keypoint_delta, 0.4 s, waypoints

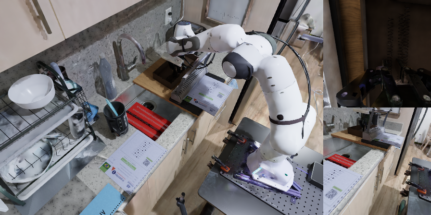R 95 876 1023, -7 100 -4, -80 -3 60, 22. Camera 1074, 0 77 64, 100 0 0

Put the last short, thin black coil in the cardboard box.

R499500503484499500491497494
